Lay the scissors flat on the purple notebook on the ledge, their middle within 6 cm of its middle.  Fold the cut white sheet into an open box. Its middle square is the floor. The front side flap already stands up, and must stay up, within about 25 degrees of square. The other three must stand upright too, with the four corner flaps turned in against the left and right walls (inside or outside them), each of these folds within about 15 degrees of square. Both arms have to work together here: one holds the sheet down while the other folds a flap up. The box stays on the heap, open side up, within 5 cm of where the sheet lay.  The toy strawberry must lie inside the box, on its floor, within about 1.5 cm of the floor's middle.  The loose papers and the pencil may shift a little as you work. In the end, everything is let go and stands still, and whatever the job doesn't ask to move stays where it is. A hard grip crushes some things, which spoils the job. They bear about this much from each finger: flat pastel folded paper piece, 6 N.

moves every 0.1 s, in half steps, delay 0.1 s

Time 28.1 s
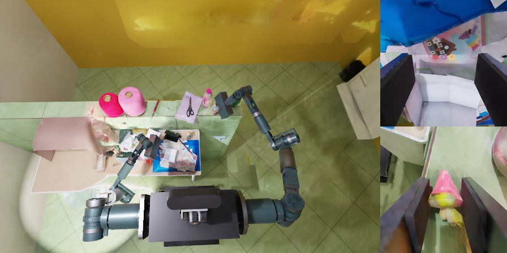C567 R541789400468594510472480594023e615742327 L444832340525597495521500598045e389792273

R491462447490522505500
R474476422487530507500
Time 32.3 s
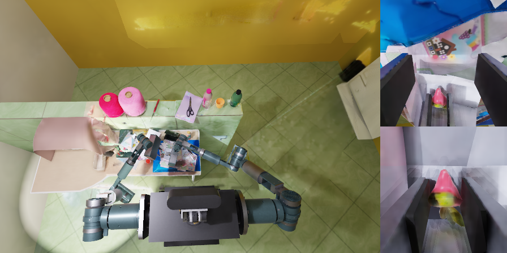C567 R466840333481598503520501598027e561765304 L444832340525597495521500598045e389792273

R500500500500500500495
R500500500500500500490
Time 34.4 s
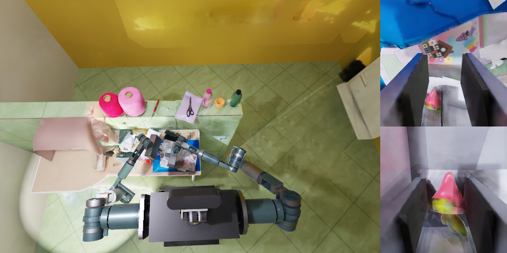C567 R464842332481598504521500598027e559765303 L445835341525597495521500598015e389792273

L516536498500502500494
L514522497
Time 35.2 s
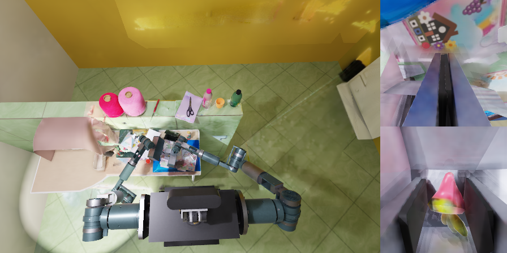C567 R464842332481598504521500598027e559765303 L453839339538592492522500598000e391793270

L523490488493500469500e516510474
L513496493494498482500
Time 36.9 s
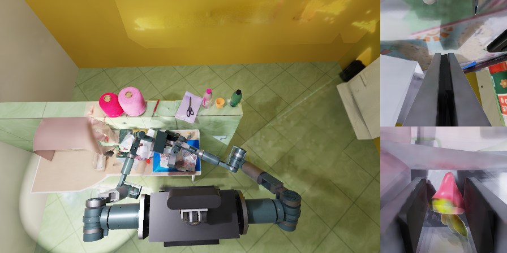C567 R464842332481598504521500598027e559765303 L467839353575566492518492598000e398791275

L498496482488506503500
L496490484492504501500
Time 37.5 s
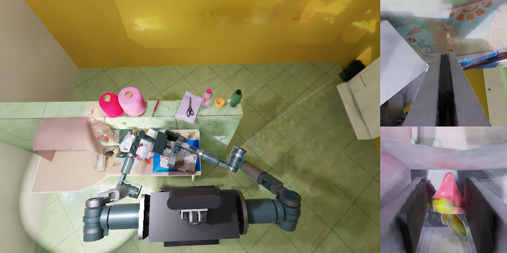C567 R464842332481598504520500598027e559765303 L466834347574565484522499597000e397791275

L487492473500500496500
L489498473499500494500
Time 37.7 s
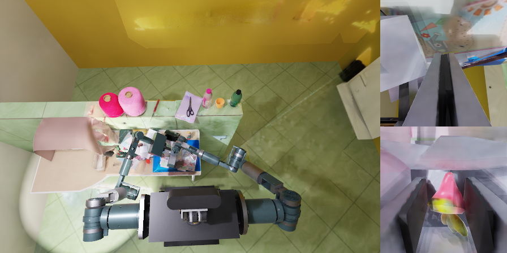C567 R464842332481598504520500598027e559765303 L465833344575564483522500597000e395792272

L481504490500500502500
L473506509501500512500
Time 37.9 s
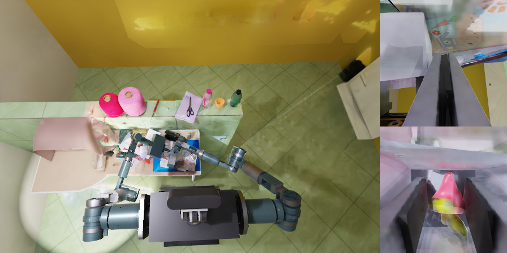C567 R464842332481598504520500598027e559765303 L464833341576562483522500597000e394793270

L465508513504500524500
L459510510507500531500
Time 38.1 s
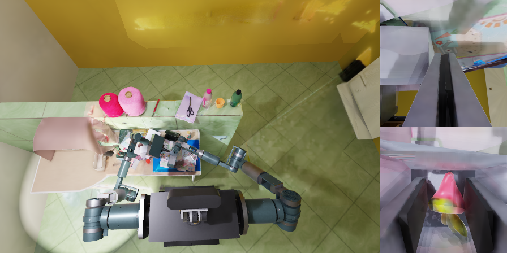C567 R464842332481598504520500598027e559765303 L461834342572567483522500597000e393793271

L450510501509500535500
L445510491509500535500
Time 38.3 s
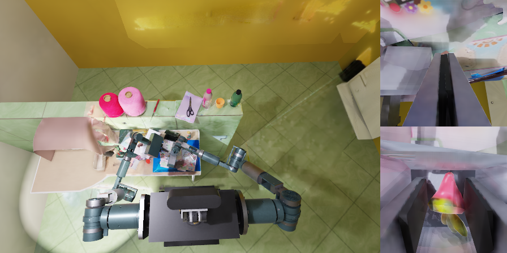C567 R464842332481598504520500598027e559765303 L456835343563576486522500597000e391792271

L443506473504500520500
L440506458
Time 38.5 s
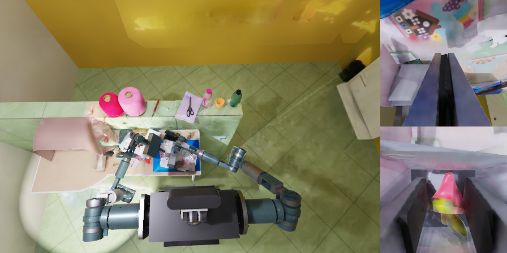C567 R464842332481598504520500598027e559765303 L449836342554583488522500597000e388792270

L452510442e482514435
L465510431e491516425
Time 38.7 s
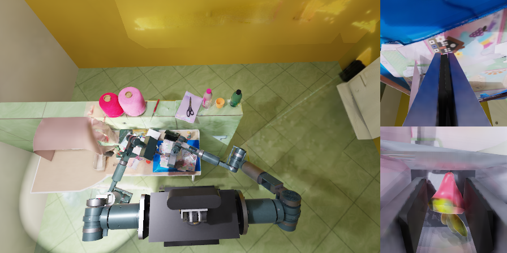C567 R464842332481598504520500598027e559765303 L443837337552584488522500598000e385793265

L492508436
L509508447
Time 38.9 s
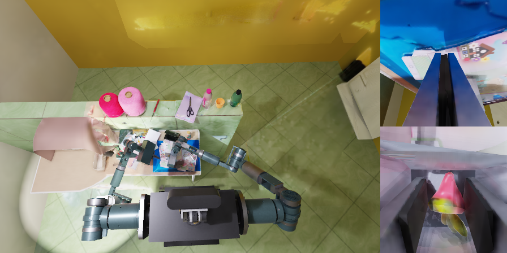C567 R464842332481598504520500598027e559765303 L441837331553584488522500597000e384795259

L529506469
L541504488
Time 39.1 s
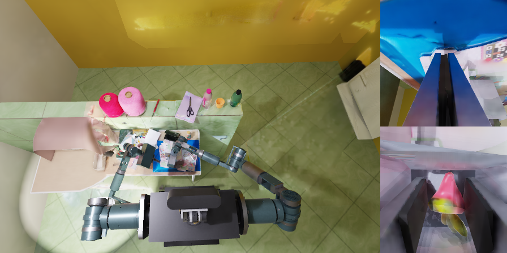C567 R464842332481598504520500598027e559765303 L442839325552584487522501597000e384796253

L531498513
L517494529e525500526
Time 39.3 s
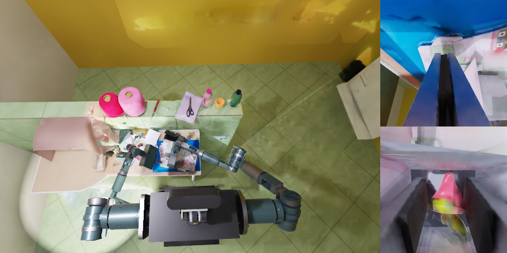C567 R464842332481598504520500598027e559765303 L446839324552584487523501597000e387796253

L511490533e523498528
L511486531
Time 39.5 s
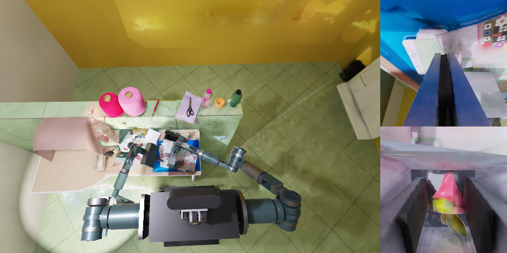C567 R464842332481598504520500598027e559765303 L448838327553584487522501597000e389796256

L511490533
L513496535
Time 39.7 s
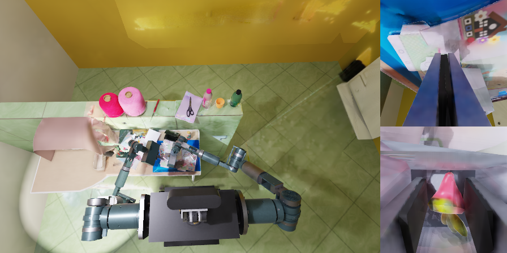C567 R464842332481598504520500598027e559765303 L449837330552584487523501597000e390796259

L519500528
L522500524
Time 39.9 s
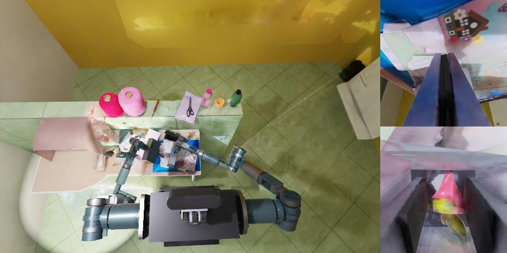C567 R464842332481598504520500598027e559765303 L450837334552584487522501597000e391795263

L523500514
L525500506
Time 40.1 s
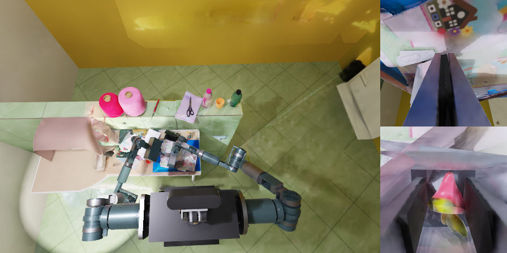C567 R464842332481598504520500598027e559765303 L453837336553584487523501597000e393795265

L522500500
L518500496
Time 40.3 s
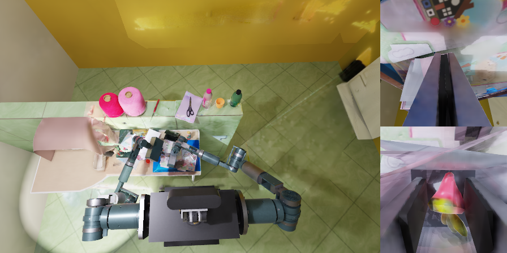C567 R464842332481598504520500598027e559765303 L455837336553584487523501597000e394795266

L496494500
L473490507
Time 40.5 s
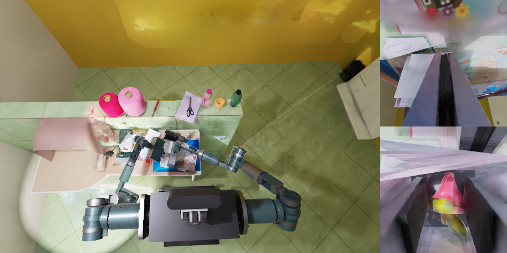C567 R464842332481598504520500598027e559765303 L456837336553584487523501597000e395795266

L455476516503500506500
L446462523503500510500
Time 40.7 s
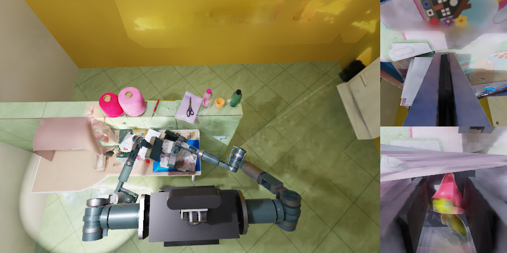C567 R464842332481598504520500598027e559765303 L453835337552585487523501597000e393794267

L448460523503498508500e492490523
L450462523503498508500e494492521
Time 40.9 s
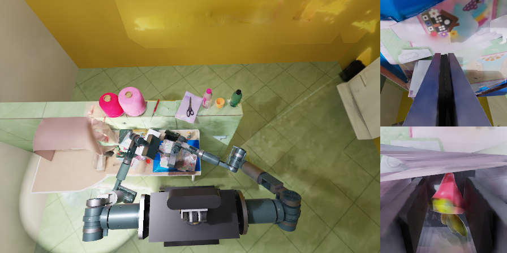C567 R464842332481598504520500598027e559765303 L449832339549586488523501597000e391793269

L475478514
L494494505
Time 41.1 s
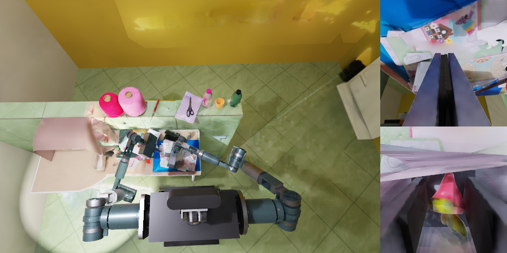C567 R464842332481598504520500598027e559765303 L443827342547588489522500598000e391792271

hold
hold
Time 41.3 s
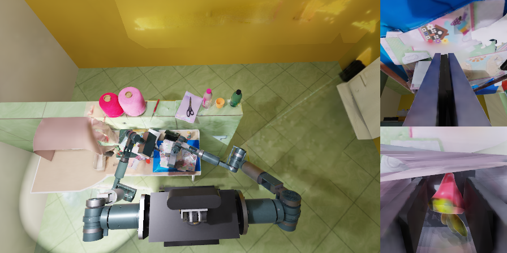C567 R464842332481598504520500598027e559765303 L443827342547588490522500598000e391792272

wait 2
R502492500 L500500500500500500540
R504482498 L500498500500500500540
R506472497 L500500500500500500527
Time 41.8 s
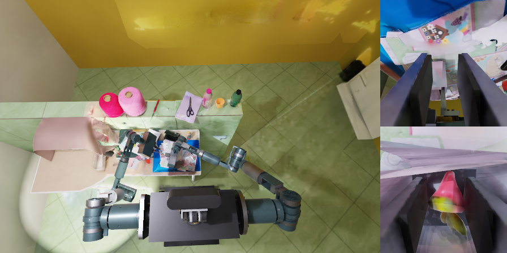C567 R464842332481598504520500598027e560765303 L443827342547588490522500598018e391792271

R508464499 L500500500500500500505
R510452499
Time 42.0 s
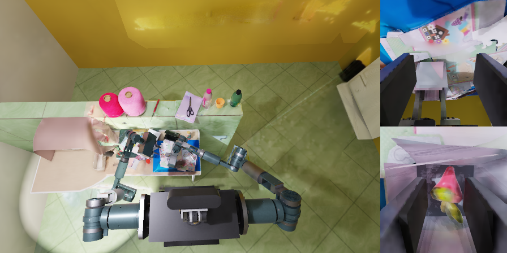C567 R466838331481598503520500598027e561765304 L443827342547588490522500598044e391792271

R510444499
R514440499
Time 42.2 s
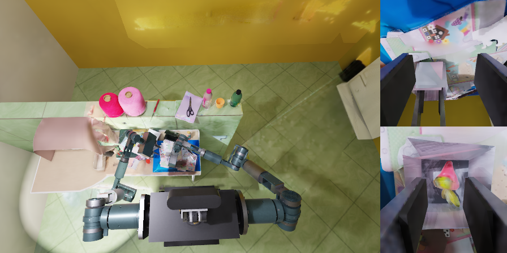C567 R467833331482598503520500598027e563765306 L443827342547588490522500598044e391792271

R520438498
R524452498
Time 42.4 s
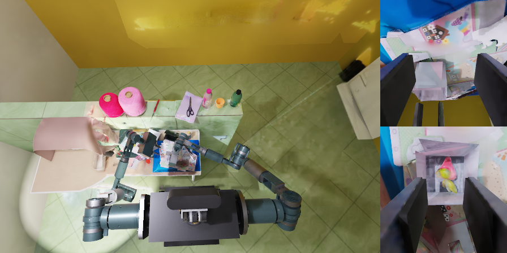C567 R469826330482598503520500598027e564764307 L443827342547588490522500598044e391792271

R524464498
R514480499
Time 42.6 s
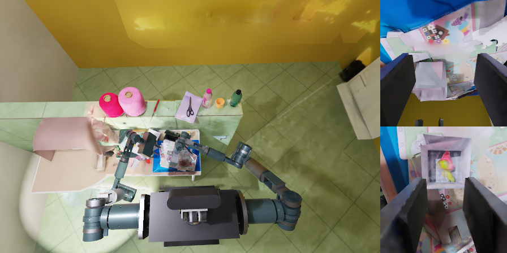C567 R470822330481598503520500598027e566764309 L443827342547588490522500598044e391792271

R504494502
hold
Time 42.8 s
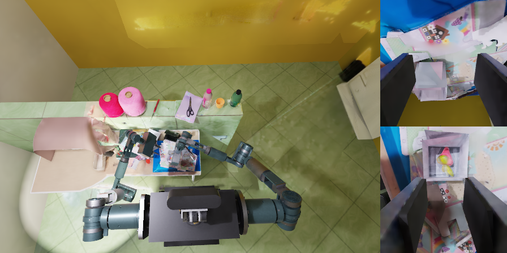C567 R472820330481598504520500598027e568764309 L443827342547588490522500598044e391792271

hold
hold
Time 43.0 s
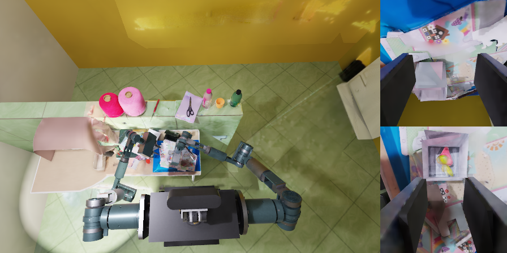C567 R472820330481598504520500598027e568764309 L443827342547588490522500598044e391792271

hold
hold
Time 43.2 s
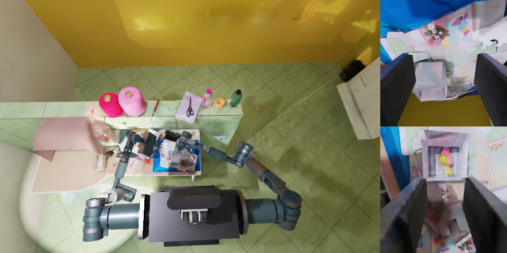C567 R472820330481598504520500598027e568764309 L443827342547588490522500598044e391792271

hold
hold
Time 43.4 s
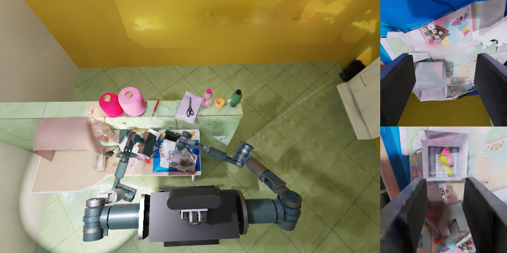C567 R472820330481598504520500598027e568764309 L443827342547588490522500598044e391792271

hold
hold
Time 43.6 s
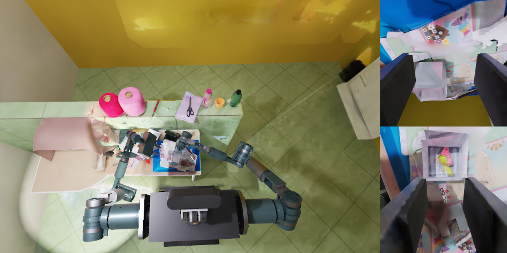C567 R472820330481598504520500598027e568764309 L443827342547588490522500598044e391792271

hold
hold
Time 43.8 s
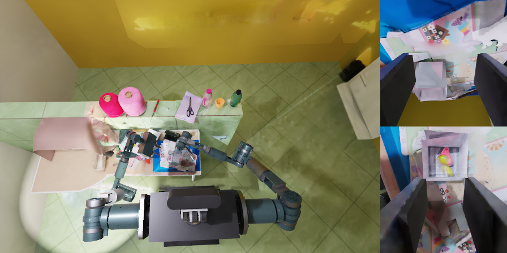C567 R472820330481598504520500598027e568764309 L443827342547588490522500598044e391792271

hold
hold
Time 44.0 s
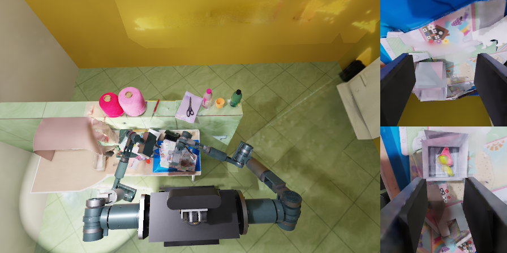C567 R472820330481598504520500598027e568764309 L443827342547588490522500598044e391792271

done
